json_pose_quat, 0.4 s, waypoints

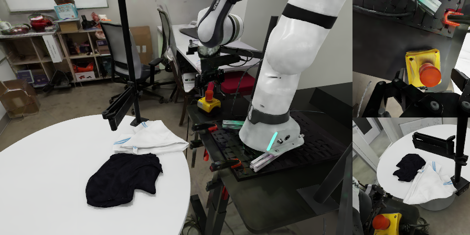R 97 -252 228, -5 21 -98, 96 27 0, 83. Camera 421 446 659, -19 -78 -59, -97 23 0
{"arm": {"position": [0.097, -0.252, 0.228], "rotation": [0.085, -0.602, -0.791, -0.067], "gripper": 0.083}}

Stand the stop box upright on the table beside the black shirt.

{"arm": {"position": [0.097, -0.252, 0.229], "rotation": [0.084, -0.602, -0.791, -0.068], "gripper": 0.039}}
